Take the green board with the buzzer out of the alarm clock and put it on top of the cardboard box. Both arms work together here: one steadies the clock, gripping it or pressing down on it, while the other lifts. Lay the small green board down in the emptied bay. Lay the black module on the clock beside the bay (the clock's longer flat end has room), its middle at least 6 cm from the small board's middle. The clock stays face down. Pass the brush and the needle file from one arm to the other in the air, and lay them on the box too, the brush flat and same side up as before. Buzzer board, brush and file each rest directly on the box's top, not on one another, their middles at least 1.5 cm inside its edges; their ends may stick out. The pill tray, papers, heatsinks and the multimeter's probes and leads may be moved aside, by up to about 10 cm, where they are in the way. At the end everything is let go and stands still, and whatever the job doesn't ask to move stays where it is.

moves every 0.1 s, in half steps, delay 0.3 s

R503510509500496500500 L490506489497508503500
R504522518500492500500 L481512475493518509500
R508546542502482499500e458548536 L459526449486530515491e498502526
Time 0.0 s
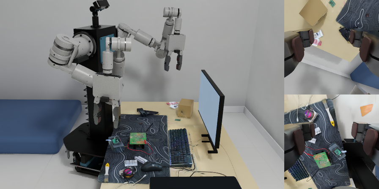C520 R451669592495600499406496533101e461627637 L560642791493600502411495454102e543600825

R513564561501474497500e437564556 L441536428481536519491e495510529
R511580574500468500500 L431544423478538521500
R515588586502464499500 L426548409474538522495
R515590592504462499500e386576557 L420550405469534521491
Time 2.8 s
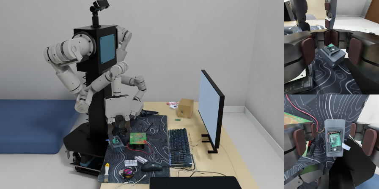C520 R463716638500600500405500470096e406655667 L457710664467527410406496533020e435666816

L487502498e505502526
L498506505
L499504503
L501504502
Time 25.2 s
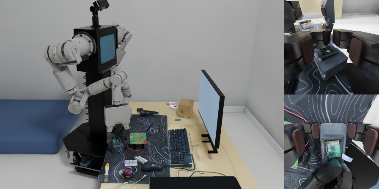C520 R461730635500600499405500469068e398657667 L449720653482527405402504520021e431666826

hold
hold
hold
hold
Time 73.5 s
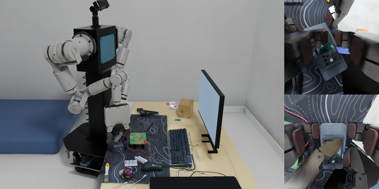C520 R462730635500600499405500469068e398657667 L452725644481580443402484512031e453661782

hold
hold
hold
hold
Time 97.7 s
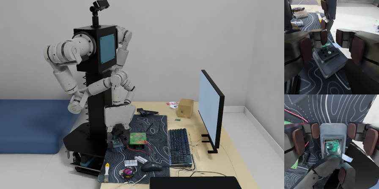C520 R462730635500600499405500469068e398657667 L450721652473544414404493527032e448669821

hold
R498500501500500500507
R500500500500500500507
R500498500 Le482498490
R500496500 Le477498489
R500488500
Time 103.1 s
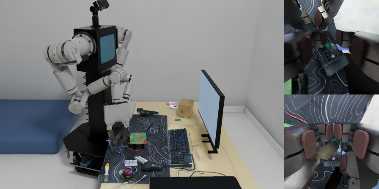C520 R462726633502600496405501470017e398657668 L453722644476573436403486521032e450664788

R496494499
hold
hold
hold
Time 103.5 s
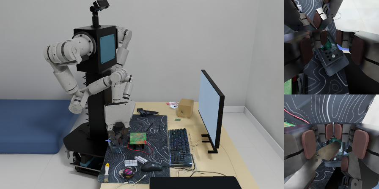C520 R462726634501600497405500470017e398657668 L453722644476573436403486521032e450664788

R499496498
R498492494
R494496489503502501500
R491500486504502501500 Le520504508
R492502484 L498502494503500501500e524500496
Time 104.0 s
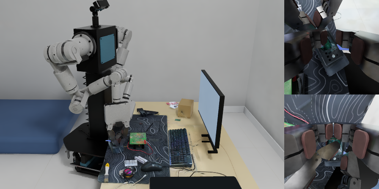C520 R462726633501600497405500470017e399657667 L453722644476573436403486521032e450664788

R493502486504502501500 L499506492506500500500
R495506493 L499502485506498500500
R499508496 L498502484506498500500
R498506501 L499500490
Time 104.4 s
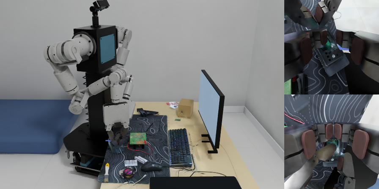C520 R461725631501600499404501471017e400658666 L453722644476574437403486520032e452663787

L499498496e515500499
Le515502505
hold
hold
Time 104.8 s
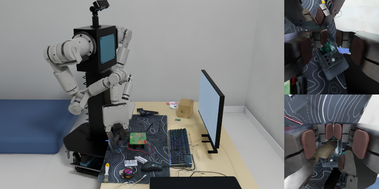C520 R460726630501600500404501471017e400658665 L452722641476576439403485519032e453662782

hold
L499504498504498499500
R500502500 L499508496508496499500
L498506494508498499500
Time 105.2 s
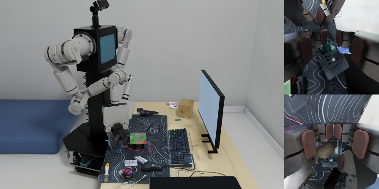C520 R460726630501600500404501471017e400658665 L452722642476576440403485519032e454662782

L501506496506500498500
L502506499
Re501494510 L502506499502500499500
Re502494512 L500508500
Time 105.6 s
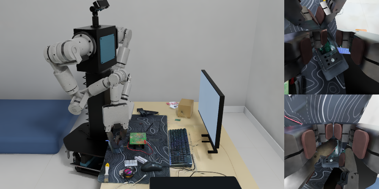C520 R460727630501600500404501471017e400658665 L452724641478579443403485516032e457661780

L502506499503498501500
hold
hold
hold
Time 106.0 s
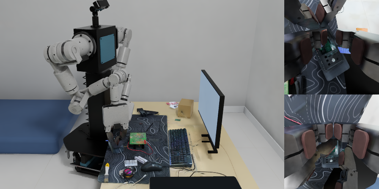C520 R460727630501600500404501471017e400657666 L452725641478580444402484516032e459660779

hold
L498500501
L497500503
L498502505
L499500504
L499500504
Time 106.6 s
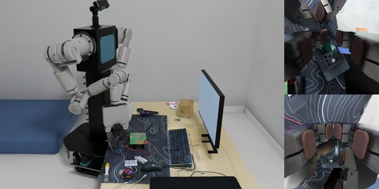C520 R460727630501600500404501471017e400657666 L452725641478580444402484515032e459660779

L498500505
L499500504
L499498503
hold
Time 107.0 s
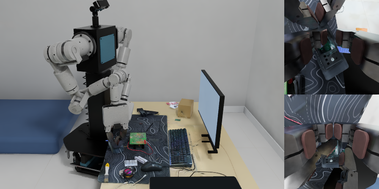C520 R460727630501600500404501471017e400657666 L452725642478580444403484515032e459660780

L500498500
L501496502
L499496503
L499498503497502499500
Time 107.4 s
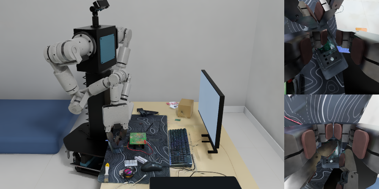C520 R460727630501600500404501471017e400657666 L451725642478580444403484516032e459660780

L499498503
L499498504496502499500e488506513
L499498503494502500500e484508516
L498500505
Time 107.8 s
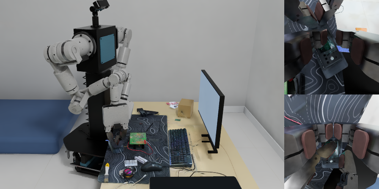C520 R460727630501600500404501471017e400657666 L452724643478580444403484516032e459661781

L499498504496500501500
L499496503494502500500
L499500504494502500500
hold
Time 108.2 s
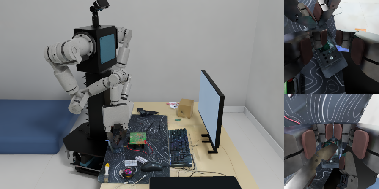C520 R460727630501600500404501471017e400657666 L451724643477578442403485518032e457662783

hold
hold
hold
R502502499 L501498497502500499500
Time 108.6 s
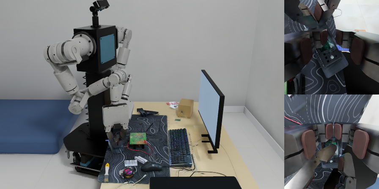C520 R460727630501600500404501471017e400657666 L451724644477576439403485519032e457663786

L504496492
L504498488504498501500
L505502490506498500500
L501502491
L501504496503498501500
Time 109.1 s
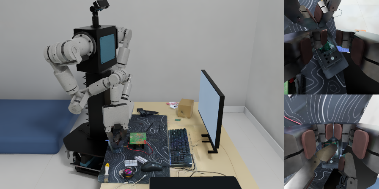C520 R460727630501600500404501471017e400657666 L451723643477577440403485519032e457663785

L500506500
L499506498
L500508500502500499500
L500506500
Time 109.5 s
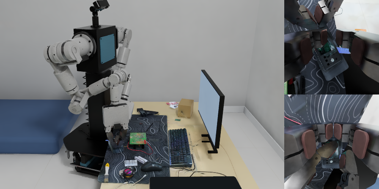C520 R460727630501600500404501471017e400657666 L451724642477578442403484517032e458661781

hold
hold
hold
hold
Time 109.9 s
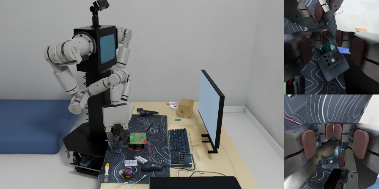C520 R460727630501600500404501471017e400657666 L452725642477579443403484517032e458661781

L501500502
L501500504
L499502504
L500502506
L500500506
L499500504
L499500504
L499498504496502499500
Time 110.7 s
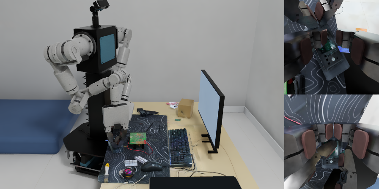C520 R460727630501600500404501471017e400657666 L452725642477579443403484517032e458661782

L499498504494502500500
L498500507494502500500
L499498504492502501500
L500500506492502501500
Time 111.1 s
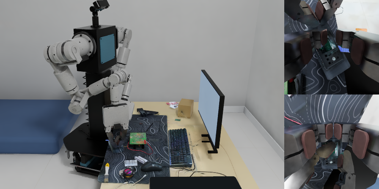C520 R460727630501600500404501471017e400657666 L452725643478578442403485517032e458662784

L500500506494502500500
L500498506494502500500e483506519
L499498504492502501500e481506519
L498498505492502501500
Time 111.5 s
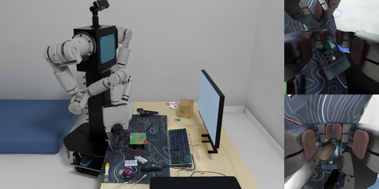C520 R460727630501600500404501471017e400657666 L452725644476575438403486520032e457664789

L498500507494502500500
L500500506494502500500
L499500504
hold
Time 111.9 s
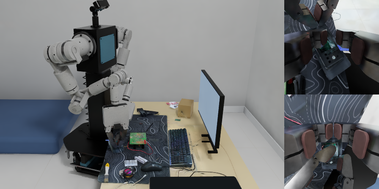C520 R460727630501600500404501471017e400657666 L452724644475571434403487522032e455665793

hold
hold
R499500503 L502496499504498501500
R500500506 L505492496508498499500
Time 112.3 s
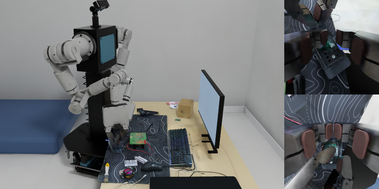C520 R460727630501600500404501471017e400657666 L452724645475569433404487523032e455666795

R501500508 L504492488513496500500
R501500508 L504498486516496498500
R500502506 L501500485512498498500
R502502506 L502500489508498499500
R501502502 L502504495506498500500
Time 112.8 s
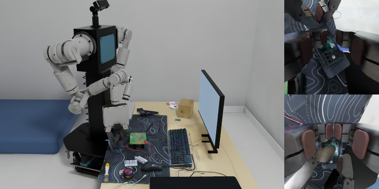C520 R460727631501600500404501471017e400657667 L452724644476574438403485520032e455664789

R501502502 L501506496
L499508498503498501500
L500508500504498501500
hold
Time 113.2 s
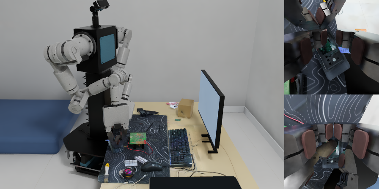C520 R460728632501600500404501471017e400657667 L452724643477578442403485518032e456661782

Le511500500
Le510500503
hold
hold
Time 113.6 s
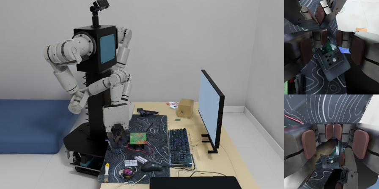C520 R460728632501600500404501471017e400657667 L452725642478579443403484516032e456661781

hold
R500502500
R500504500
R498502501
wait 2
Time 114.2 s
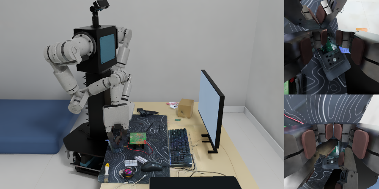C520 R460728632501600500404501471017e399657667 L453725642478579443403485516032e457661781

hold
hold
R499502498
R500504500
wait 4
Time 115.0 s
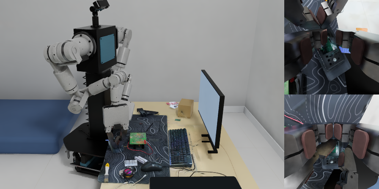C520 R460728632501600500404501471017e399657667 L453725642478579443403485516032e457661781

R500502500
hold
hold
hold
hold
hold
R500502500
R500504500
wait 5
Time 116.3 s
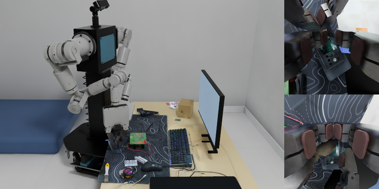C520 R460729632501600500404501471017e399657668 L453726643478579443403485516032e457661781

R500502500
R500502500 L499500503
L497500503
L497500503
L496500506
L496500506
L498502505
L499500504498500501500
L499498504496502499500
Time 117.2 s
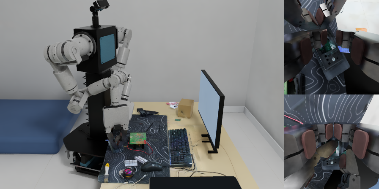C520 R460729632501600500404501471017e398657668 L452725643478579443403484516032e457661782

L498498505494502500500
L498498505492502501500
L499498504492502501500
L500500506494502500500
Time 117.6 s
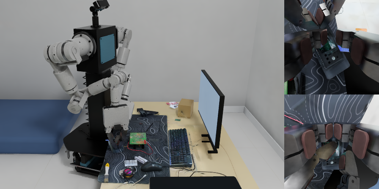C520 R460729632501600500404501471017e398657668 L452725644478578441403485517032e456662784

L499500504494502500500
L499498504494502500500
L500498506494502500500
L500498506492502501500e485506522
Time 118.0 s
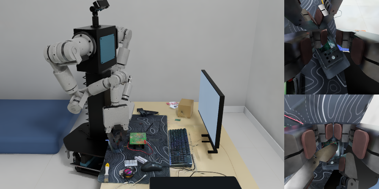C520 R460729632501600500404501471017e398657668 L452724644477574438403486520032e456664789

L498500507492502501500e482506521
L498500505492502501500
hold
L501502504
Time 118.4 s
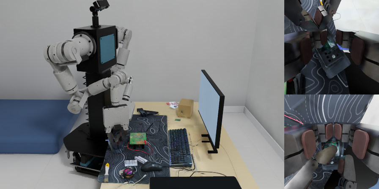C520 R460729632501600500404501471017e398657668 L452724645475571434403487522032e455666793

hold
hold
hold
L499492503
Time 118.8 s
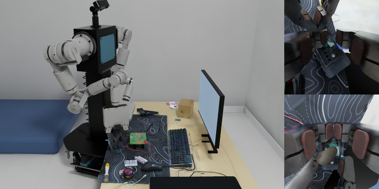C520 R460729632501600500404501471017e398657668 L451724646475569432404487523032e454666797

L498484507
L500486513487500498500
L502492516474498498500
R500492500 L503508533461496497493e451514632
R500486500 L504510537449496494493e468504655
R502480499 L505518545452494496496
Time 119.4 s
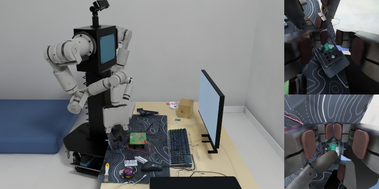C520 R460729632501600500404501471017e399657668 L452720647475564427403490524032e453667803

R502478499 L506516542454496495500
R500484506494500500500 L507520533470498498500
R496488512488498502500 L516526528484498497500e608482524
R492492520485498505500 L507510513492500496500e501498504
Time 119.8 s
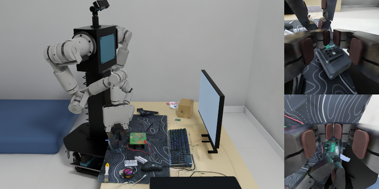C520 R460727632500600500404501472017e400657668 L452718651479533408403502523020e453668829

R495496521485498505500e478506497 L505502502e449508499
R493498524484496503500e479512488 L506496498499496504500
R493498515482496504500
R491498518482498504500 Le459506497
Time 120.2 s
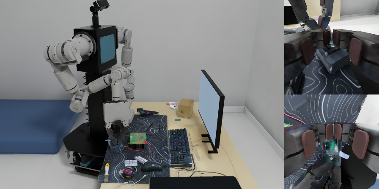C520 R459724634498600491404496472017e398656670 L452721655480522405403508522019e470666837

R492498520482498504500 Le443506495
R494498519487496505500e500512481
R496498518489498504500e507516470
R501498502492498501500 Le462504494
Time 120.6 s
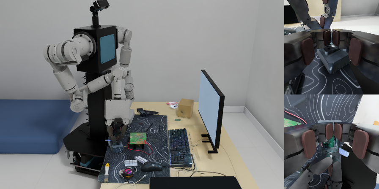C520 R458724637496598479405489471017e394657670 L453721655481522404403506521020e464667837

Le459504493
hold
hold
hold
